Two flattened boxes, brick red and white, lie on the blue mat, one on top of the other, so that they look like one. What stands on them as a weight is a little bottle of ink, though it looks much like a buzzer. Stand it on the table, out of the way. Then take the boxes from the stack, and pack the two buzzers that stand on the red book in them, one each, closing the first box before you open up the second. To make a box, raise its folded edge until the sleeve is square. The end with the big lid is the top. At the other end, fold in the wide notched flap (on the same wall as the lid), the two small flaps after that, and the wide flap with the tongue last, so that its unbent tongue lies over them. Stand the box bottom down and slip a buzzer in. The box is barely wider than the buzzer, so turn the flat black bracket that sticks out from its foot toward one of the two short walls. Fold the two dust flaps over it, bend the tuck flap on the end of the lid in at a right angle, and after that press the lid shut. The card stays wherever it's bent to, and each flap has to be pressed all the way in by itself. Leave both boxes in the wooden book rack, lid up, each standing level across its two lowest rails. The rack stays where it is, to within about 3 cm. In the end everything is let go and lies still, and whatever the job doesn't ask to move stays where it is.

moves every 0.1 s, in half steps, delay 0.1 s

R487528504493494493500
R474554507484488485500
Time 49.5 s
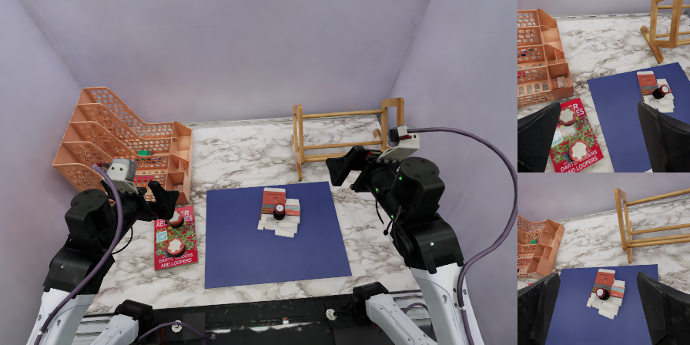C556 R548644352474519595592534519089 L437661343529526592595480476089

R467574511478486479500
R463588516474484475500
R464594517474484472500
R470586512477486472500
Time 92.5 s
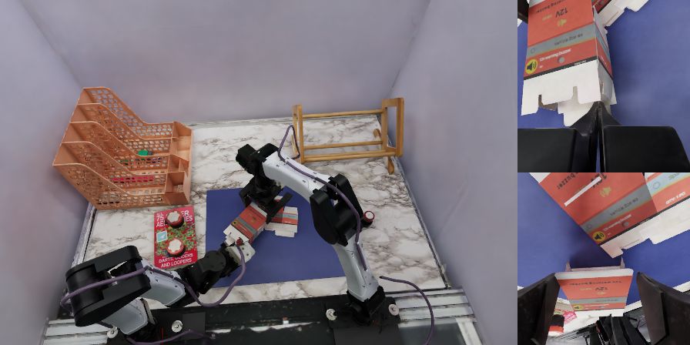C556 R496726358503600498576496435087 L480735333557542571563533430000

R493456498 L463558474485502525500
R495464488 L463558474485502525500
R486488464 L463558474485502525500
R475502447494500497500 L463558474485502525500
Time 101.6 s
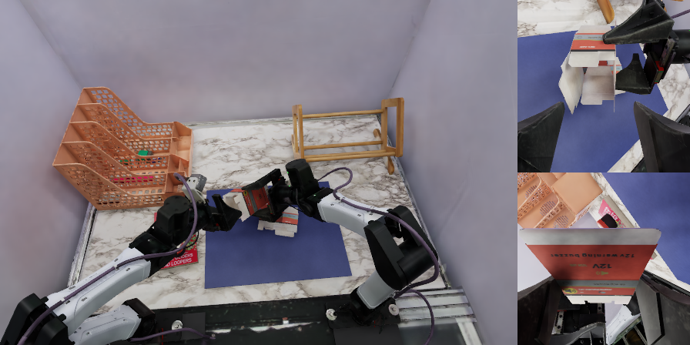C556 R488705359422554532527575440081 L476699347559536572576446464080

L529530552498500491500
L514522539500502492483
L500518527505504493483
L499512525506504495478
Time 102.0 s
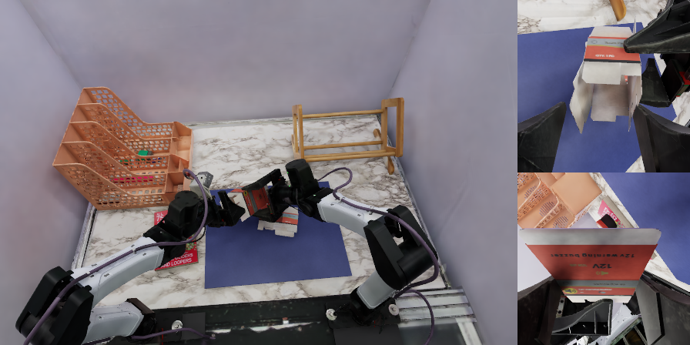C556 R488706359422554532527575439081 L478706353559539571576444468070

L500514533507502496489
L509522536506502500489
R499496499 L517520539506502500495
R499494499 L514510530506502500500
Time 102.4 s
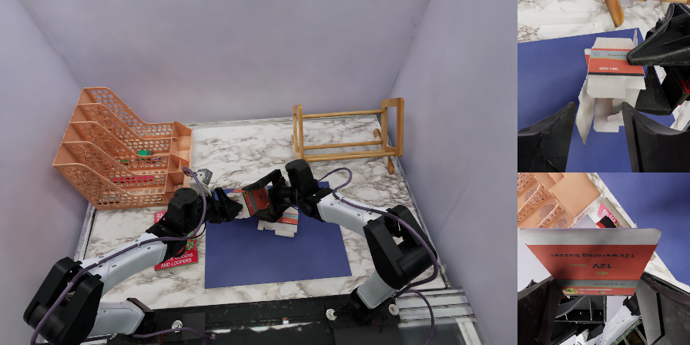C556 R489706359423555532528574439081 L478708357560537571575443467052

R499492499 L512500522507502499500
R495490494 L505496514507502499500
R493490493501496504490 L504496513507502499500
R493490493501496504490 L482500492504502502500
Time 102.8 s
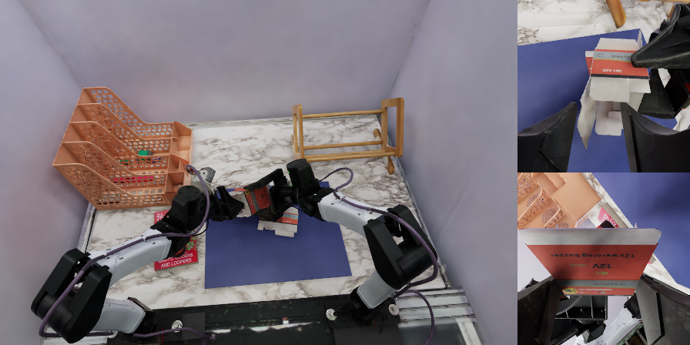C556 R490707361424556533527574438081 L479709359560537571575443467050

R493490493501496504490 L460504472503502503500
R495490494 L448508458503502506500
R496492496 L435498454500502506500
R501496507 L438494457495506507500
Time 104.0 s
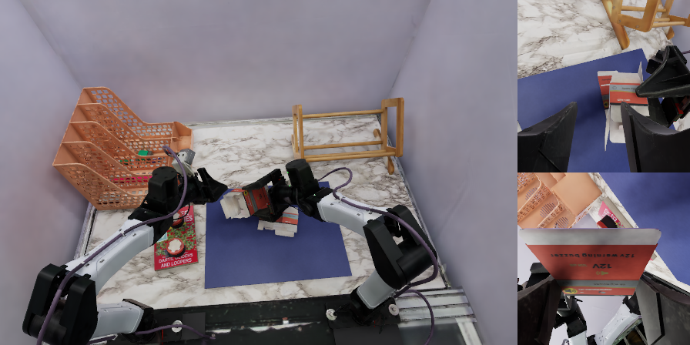C556 R489706360422554532527575439081 L468697367558535573576444467050

L530556462496502498500
L523570463492500500500
L525556483494500500500
L531542498
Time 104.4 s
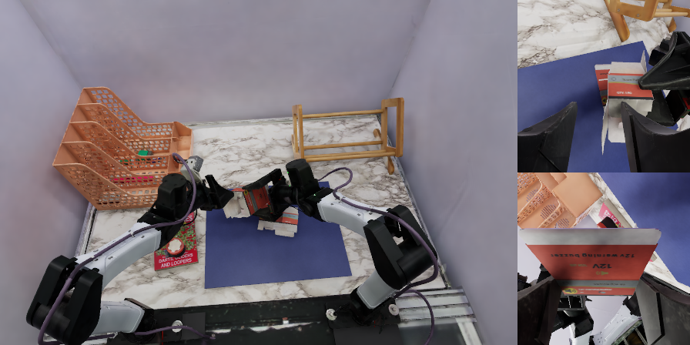C556 R489706360423554533527575439081 L472702364559535573575444466050

L523536501
R499498493 L516530496
R495496488497494503490 L512520492
R495496488497492503490 L512518492
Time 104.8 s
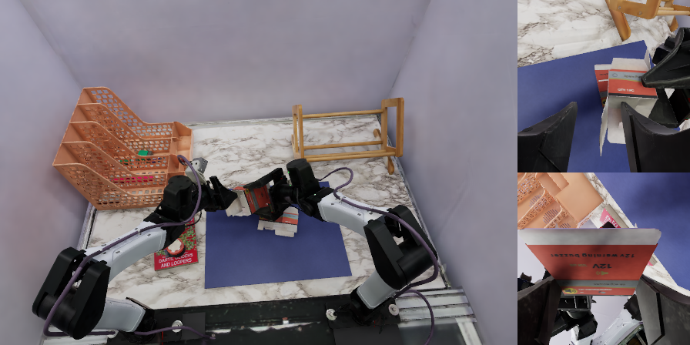C556 R490706361424555535526575439081 L474705365559536573575444466050

R495496488497494503490 L496518466
R495496488497494503490 L480520440
R495496488497494503490 L469520422494502503500
R497498494 L474524410497502500500
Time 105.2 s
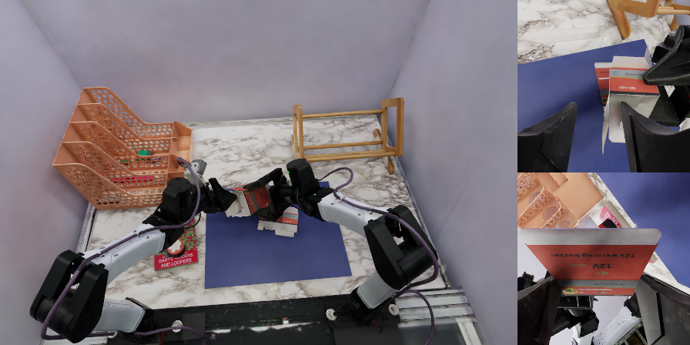C556 R489706360422554533527575439081 L473705362559535573576444467050

R503506503 L486526412499502499500
R504510507502504496490 L502562414
R505510509502506496490 L513584423493502501500
R505510509502506496490 L512574445494500503500
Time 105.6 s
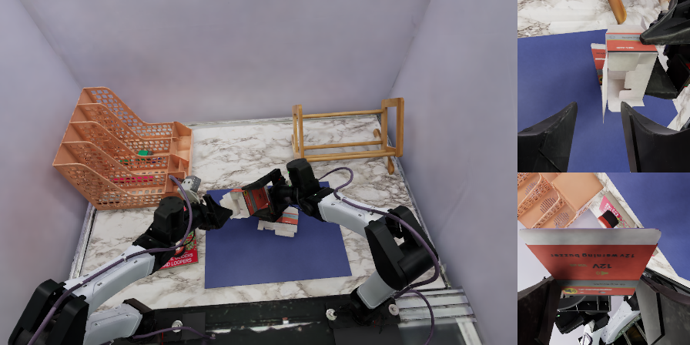C556 R488705359421553530527575439081 L471708350560534572575444465050

R505510509502506496490 L516574458
R504508507 L521574470496496501500
R501508504 L531558498499496499500
R501506501 L537532528502496496500
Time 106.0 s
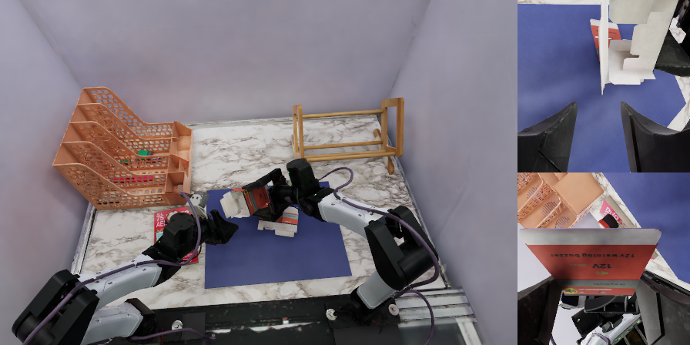C556 R489705360422554532527575439081 L475718344560538570575444465050

R500504500 L517482547509496495500
R501504499 L499440552513500493500
R500504497 L491422552513502493500
R500504497 L484436545507504499500
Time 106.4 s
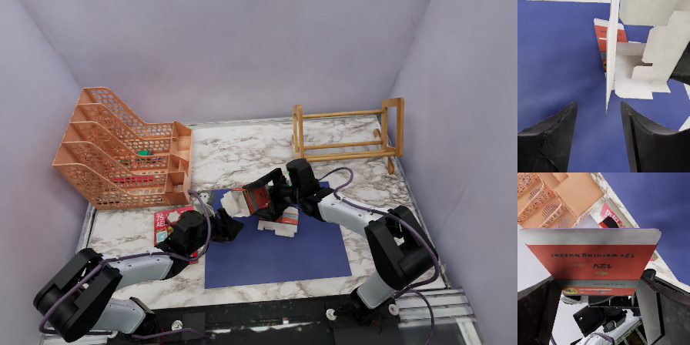C556 R489705360423554533526575440081 L477719350559537572576444467050

R500504497 L502476534500506503500
R500504497 L516508529496508504500
R500504497 L515522516494506505500
R500504494 L508526506494506505500
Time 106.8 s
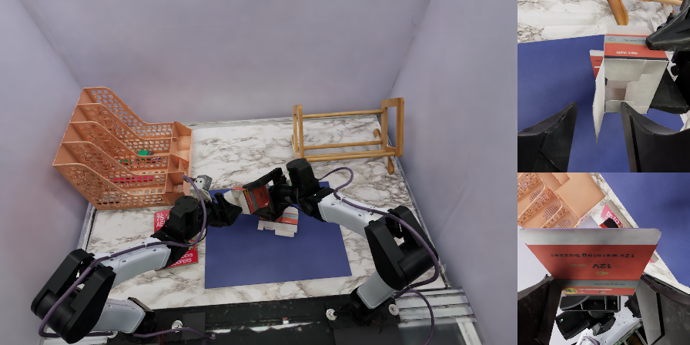C556 R489706361424555535526575440081 L478712357559533574575443465050

R493496487496492504490 L502518496496506504500
R491492487497490506490 L499514496498504504500
R491494487497492506490 L494504476496504504505
R491494487497492506490 L487496460494504505505
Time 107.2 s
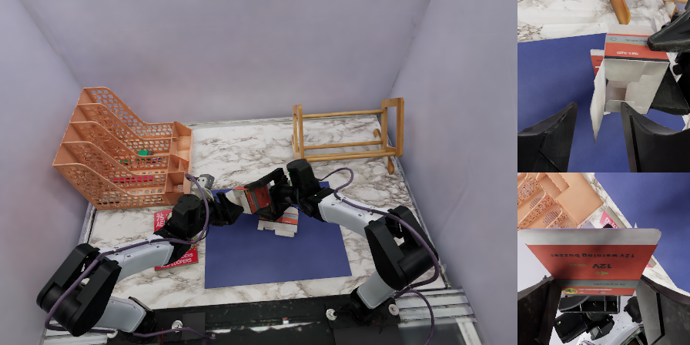C556 R490707361425556536527575440081 L478713358559534573575443465050

R492494488497492506490 L484492447494504505500
R495496491497494503490 L484492450496504504500
L482482448496502501506
R505508512500508494490 L478480447491502502506
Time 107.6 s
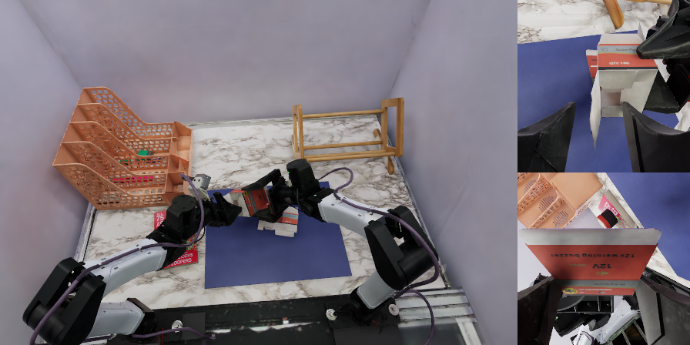C556 R488705358420552529527575440081 L477708355560532574574443464055

R509510519502510493490 L479494451490502504500
R511510520502512493490 L486508461490502504500
R509510519502510493490 L491528473487502504500
R508508517502508493490 L495540477484502506500
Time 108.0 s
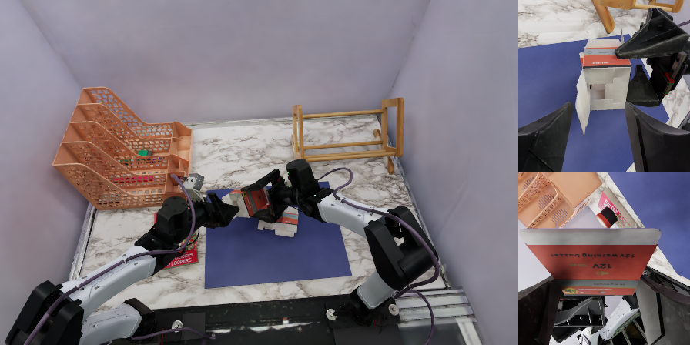C556 R488705358420552529527575440081 L475701351560529574573443463060

R507506513502506496490 L497536479486502505500
R504504510 L495532480488502505500
R500500506 L498528483491502502500
L498522486493500501500
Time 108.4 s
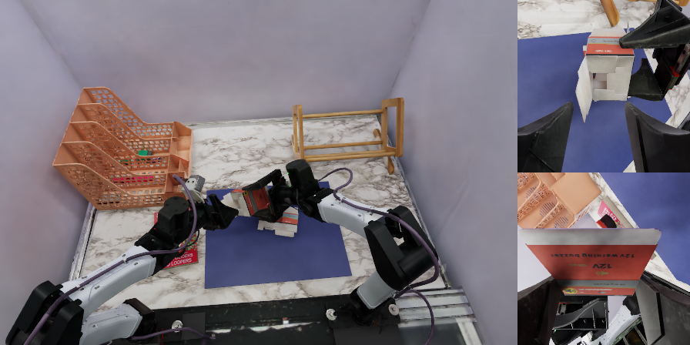C556 R489706359422554532527575439081 L474704350560533573575443465060

R499496501 L499512490
R499494501 L502502496
R499494501 L500494500
R497494500 L500494500
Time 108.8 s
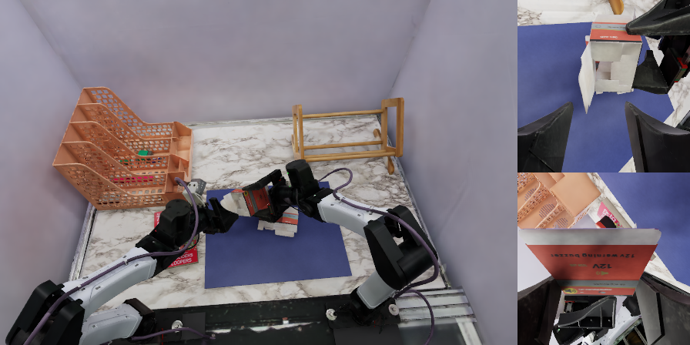C556 R489706359423555532527575439081 L474707348560537571575443467060

R499496499 L499494501
L499494501
L500496503
L500496503
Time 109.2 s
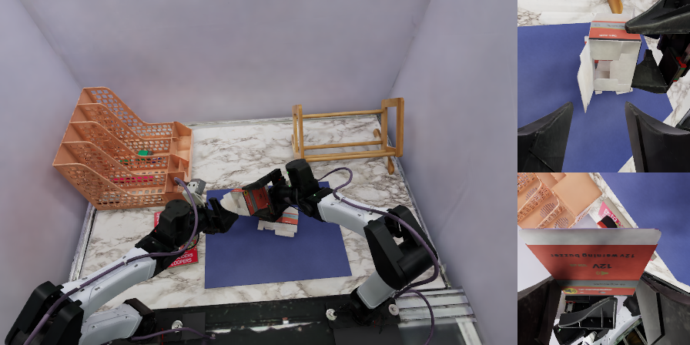C556 R489706359423554532527575439081 L474706348560536572575443466060

hold
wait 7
L512488527501502499495
L523478552501506499495
L544464544500504497488
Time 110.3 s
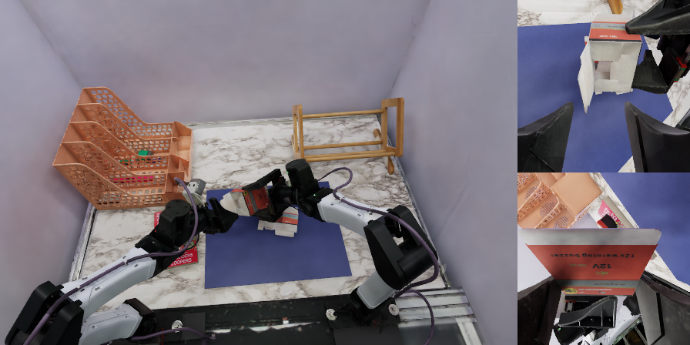C556 R489706359422554532527575439081 L475707349560537571575443467058

L558444531502502496491
L560446515506500495491
L558464512
L551480529502500496500
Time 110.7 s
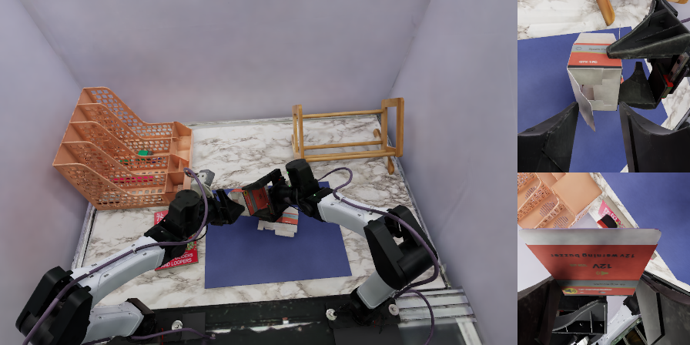C556 R489706359422554532527575439081 L481702353561536571574443466046

L548484540504500496500
L535482535506500495500
R497498497 L526478525507500493500
R493498490 L521476516506500495500
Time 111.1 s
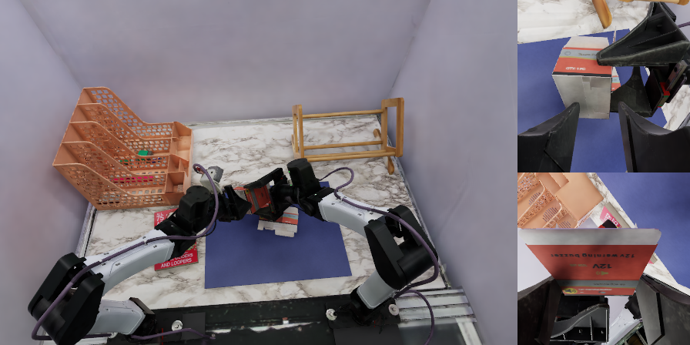C556 R490706361424555534526575439081 L486703356560536571575443466045

R493496490 L519476515506500495500
R493496490 L496478496504502496500
R493496490 L471482478501502499500
R493498490 L456484467
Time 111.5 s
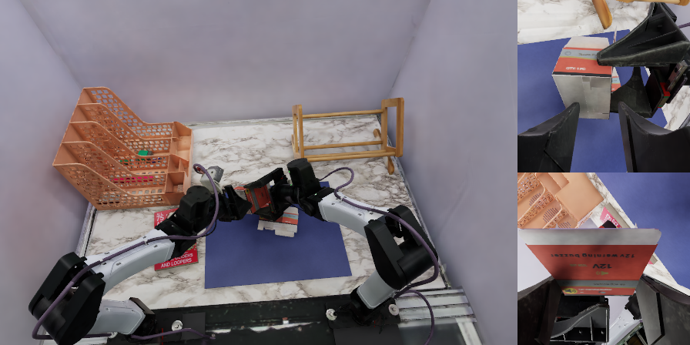C556 R490706361424555534526575439081 L486703356560536571575443466045

R489504494513494493490 L441482451
R493512507530498483490 L431494444496504504500
R495518518545500475490 L432528470481496518500
R499522528555502471490 L434556499466490528500
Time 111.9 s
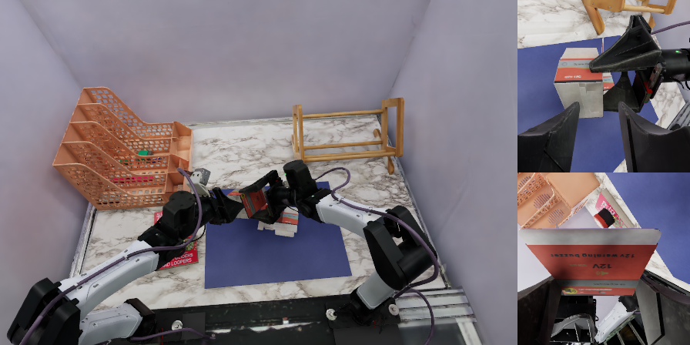C556 R486705357421553530531577444081 L479695351561530573572441463045

R502524534559504467490 L432582514455482539506
R507526537561506466490 L427582516450480541506
R507532537562506464490 L423568506452480539508
R510534537562506464490 L415564497452480539500
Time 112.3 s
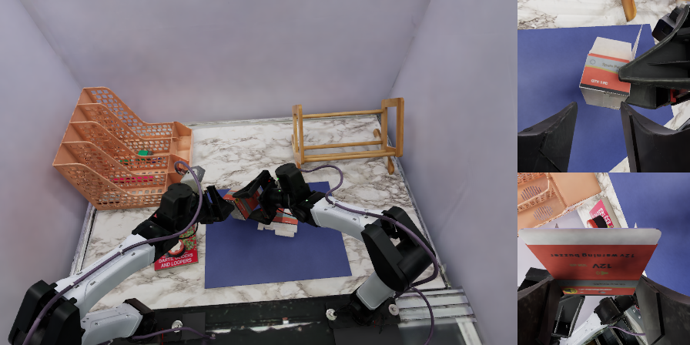C556 R483707356424553537542584467081 L471703353551549571581445479050

R511542536561506463490 L411562487449482539506
R511548536560506461490 L407560479446482539500
R510550537560506461490 L406552469445482537506
R511552539557506461490 L407546461446482536500
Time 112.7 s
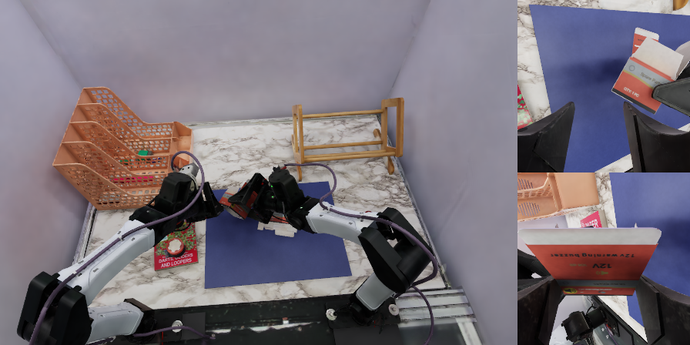C556 R480710357428550547553584492081 L460709354536569563589455498057

R514546539558508463490 L407538450445484535506
R515538543559508464490 L406534443442484535500
R515530543561508466490 L406526434439484532507
R515528543562508467490 L407520428438484530500
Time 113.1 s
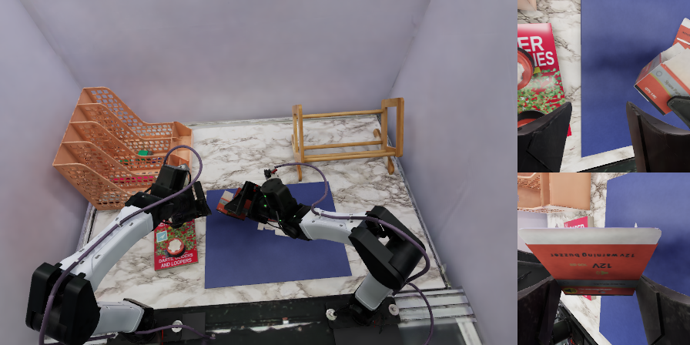C556 R478715357431547555564576515081 L450712351521585549594468515063

R515526543562510467490 L408510419437486529506
R517524542562510467490 L411502413435486527500
R515520543561510468490 L423522408438490524500
R518518543562510470490 L433544401441490522500
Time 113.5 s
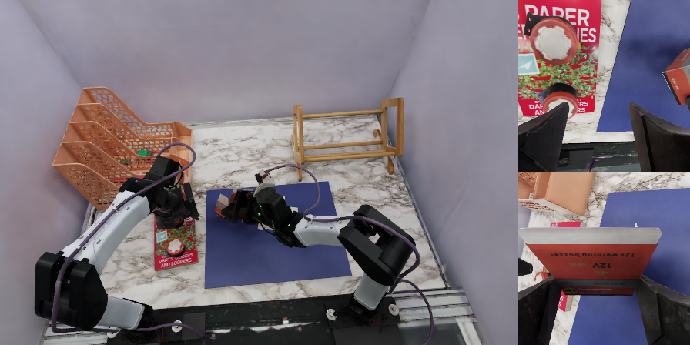C556 R476718358432540562570561537081 L439713345509595529594482529069

R518516543562510470490 L448548406448494518500
R518518540562510470490 L459546415457496515500
R515514540561510471490 L467534429464498511500
R517512539562510473490 L473524441471498510500
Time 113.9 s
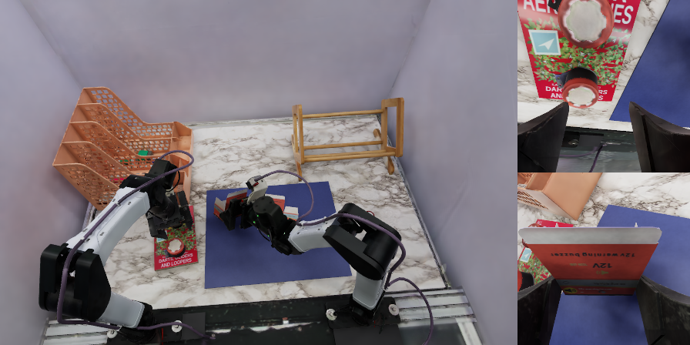C556 R474721359433531567573541554081 L434717338503599515594492534069

R517514539562510473490 L476516451476500509500
R518516538560510474490 L476514454477500508500
R518526535555510477490 L478514452477500508500
R520528533549512482490 L479514454477500508500
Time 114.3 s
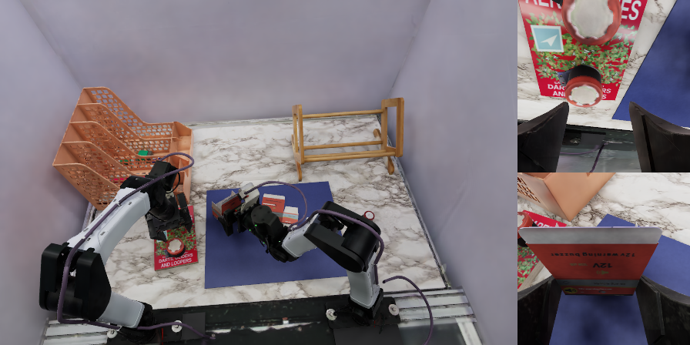C556 R472725360432521570573517566081 L434718337502599513594494535069

R523526531540514487490 L480514458479500506500
R524522529529516493490 L486508467483500505500
R527512529520516498490 L491504478489500502500
R529510528514518501490 L496500487
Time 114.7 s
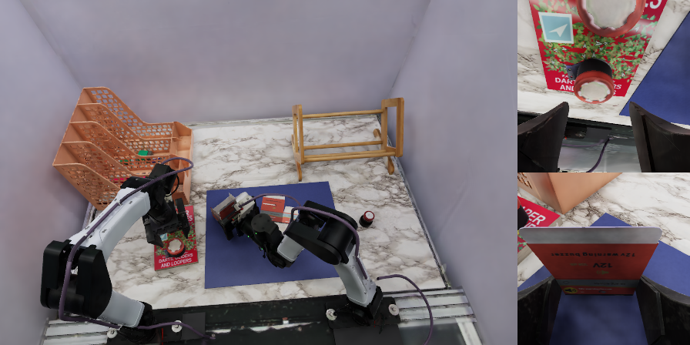C556 R470730361430514570571501570081 L431720333499600506594499535069

R529514528508518500490 L500498494
R529520528506518500490
R530520527504518499490
R533520530501518501490
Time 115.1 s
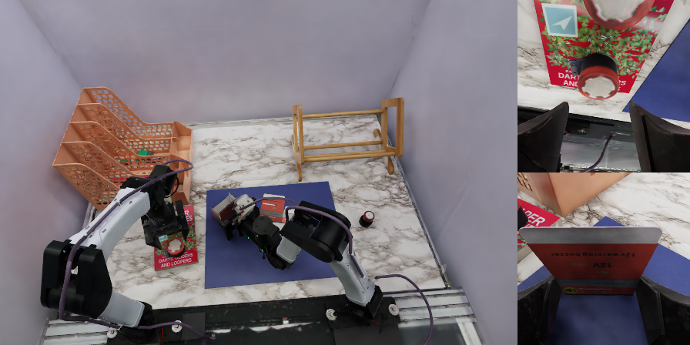C556 R470731362430510571571500570081 L431720332499600503594500535069

R536518533499520501490 L501500504
R536518533499518501490 L501500504
R533518527497518500490 L501500504
R533518527497518500490 L501500504
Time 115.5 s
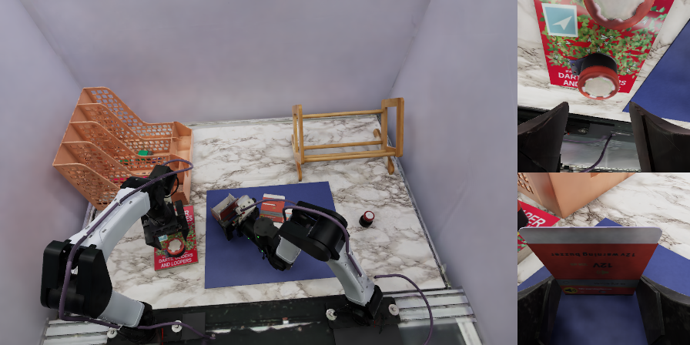C556 R470731362430508571571500570081 L431720332499600503594500535069

R534518528496518498490 L501500504
R534518528496518498490
R534518528496518498490
R532518525497516497490
R526518519497514497490
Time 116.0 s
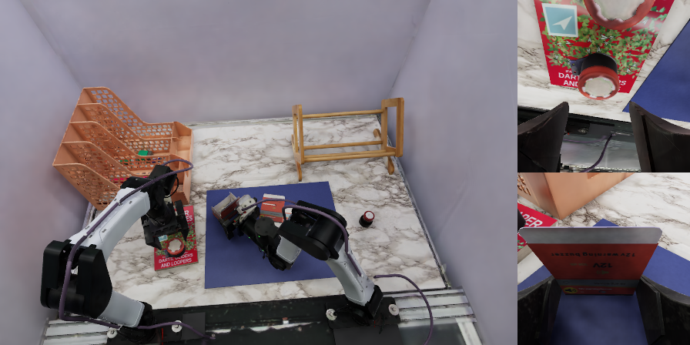C556 R471731363431507572572501569081 L431720332499600503594500535069

R519516512496512496490
R514516506496508496490
R510516502496504496490
R507516499497502494490
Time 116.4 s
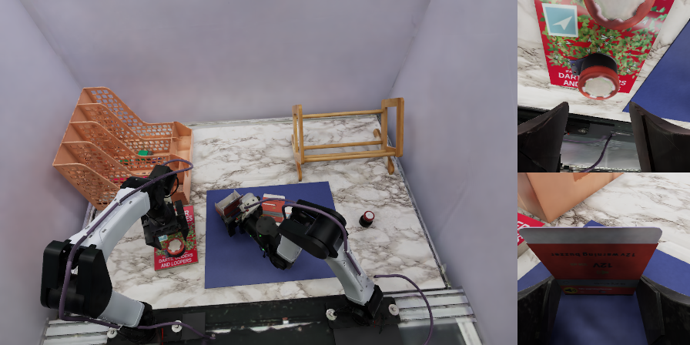C556 R473731365435506575576501565081 L431720332499600503594500535069

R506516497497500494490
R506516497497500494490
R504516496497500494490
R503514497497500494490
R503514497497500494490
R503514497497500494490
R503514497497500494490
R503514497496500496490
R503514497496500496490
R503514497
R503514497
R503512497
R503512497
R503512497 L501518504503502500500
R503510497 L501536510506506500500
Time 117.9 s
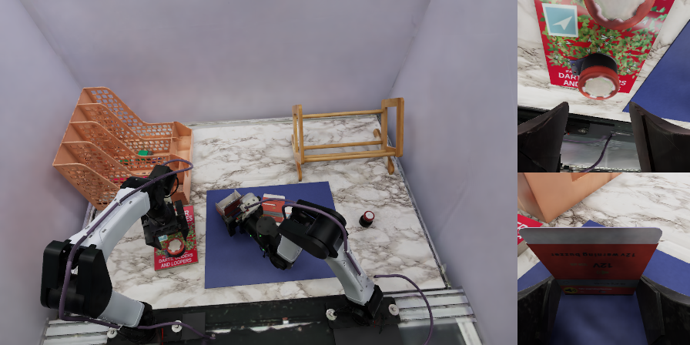C556 R473731366435506576576501565081 L431720332499600503594500535069

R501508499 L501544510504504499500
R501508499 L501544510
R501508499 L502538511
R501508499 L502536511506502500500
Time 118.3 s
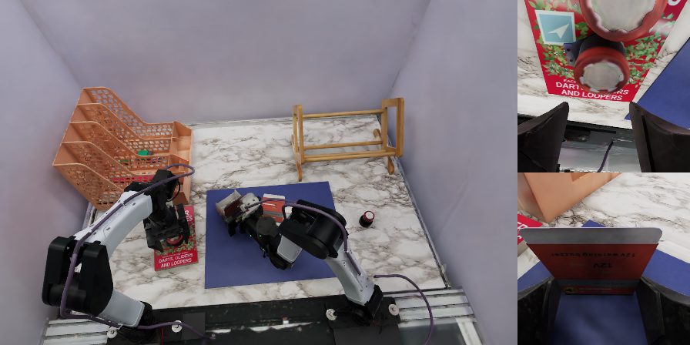C556 R473731366435506576576501565081 L431725331499600503594500535070

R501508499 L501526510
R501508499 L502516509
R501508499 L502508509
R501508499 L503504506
